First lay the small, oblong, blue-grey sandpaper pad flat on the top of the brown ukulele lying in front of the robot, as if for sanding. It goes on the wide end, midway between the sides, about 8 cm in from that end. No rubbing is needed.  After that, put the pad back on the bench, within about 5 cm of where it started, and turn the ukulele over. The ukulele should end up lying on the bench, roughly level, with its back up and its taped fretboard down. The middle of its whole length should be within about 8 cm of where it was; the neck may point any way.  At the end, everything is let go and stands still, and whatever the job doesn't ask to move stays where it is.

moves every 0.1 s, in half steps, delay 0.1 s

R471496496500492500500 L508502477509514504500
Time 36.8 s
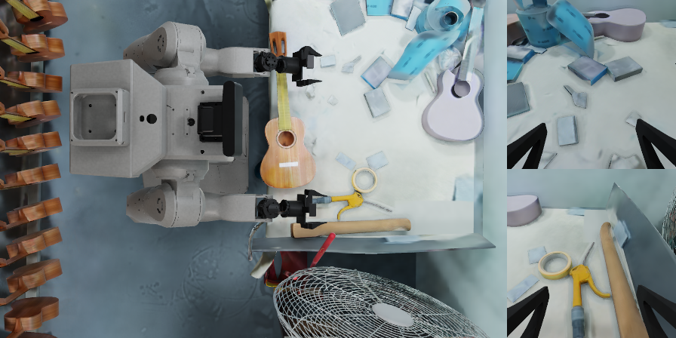C590 R563959216594533498499497400089e402952221 L558968341591541500499502400089e400952337

R442492491500484500500 L516504461516528509500
R422494484499482502500 L522500453520534509500
R421498486499482502500 L524500462523532508500
R423496491500482500500 L524502462522532510500
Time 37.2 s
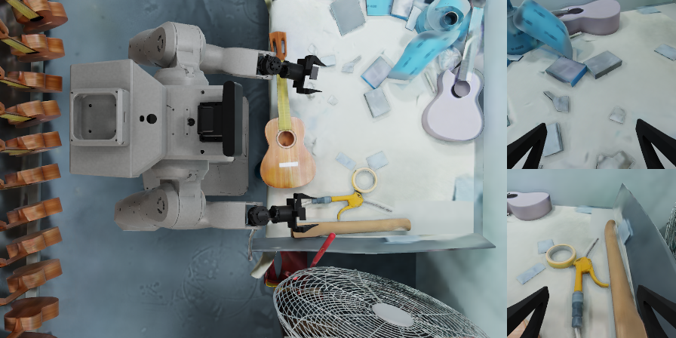C590 R553958214594533507509497400089e393947215 L561968331588546488481510402089e405953347

R424494489499482502500 L523502455521534512500
R424496488501482503500 L525500461523534508500
R424494488502482501500 L526498461523534508500
R423498485499482502500e436440491 L527502464522532510500
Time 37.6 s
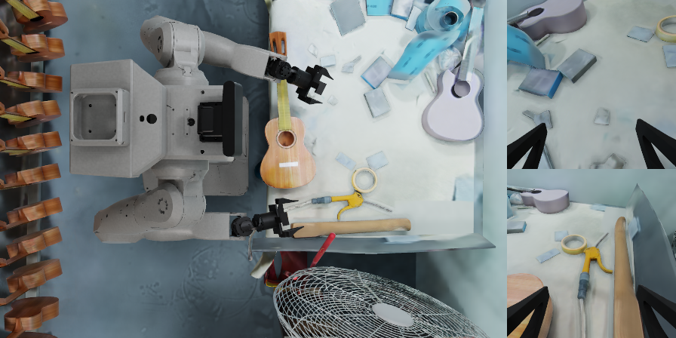C590 R538957211592533520522497403089e379936207 L564970319579555474457521412089e417954363

R423498485499482502500e440442506 L529498465523532508500
R427496482502486501500 L531498466523532508500
R426498484502486501500 L531498466523532508500
R425498481499486502500e457464555 L533496467521532507500
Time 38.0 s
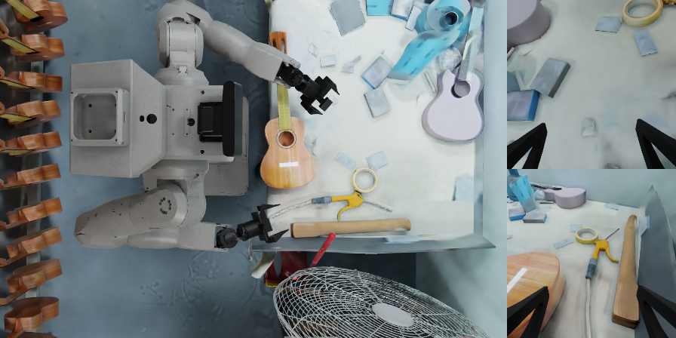C590 R523956208589533532535497406089e368925206 L568971308567565464435527429089e435952376

R426498479499484502500e475492614 L532494464523532508500
R426494475502488501500e488508642 L534496465523532508500
R420494472503488499500e493506631 L536498459524534509500e620476526
R422496469500488500500e498502607 L538502456526538510500e626472518
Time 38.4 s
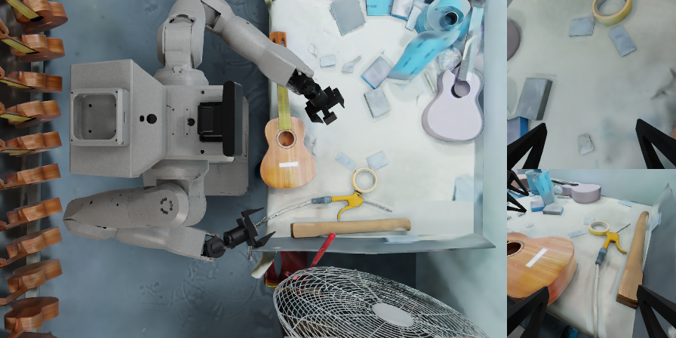C590 R511955205584534542546497411089e363921217 L570972299554573459420530448089e454949383

R427498471502490501500e499500583 L539504452526540510500e632468510
R447502476502494501500 L538508449528542511500e637464503
R461500484503494499500 L542512447528542511500e641462494
R465496486501494498500e504504530 L544516443530546511500e644460482
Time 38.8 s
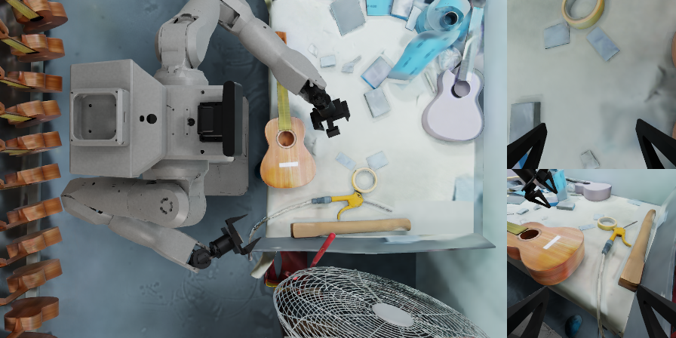C590 R498954201580534549553497415089e363921230 L573975290541581459410530469089e471946384

R465500484500496500500e507504534 L545520439530548511500e647458468
R474500490 L549522436532548512500e646458454
R478498490503498499500 L548522428531550514500e645458438
R487496494e513512524 L549522426531552514500e641456428
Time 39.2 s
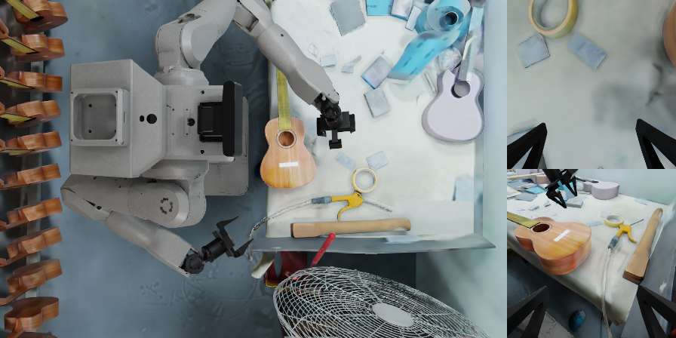C590 R491954199578534553557497418089e363920234 L576979282527589463404527494089e488941381

R495500496e521520531 L549522426534552513500e637456417
R505500498 L549520426532550512500e629454409
R506500501 L548518428532550512500e620454401
L539506448521534507500e584466426
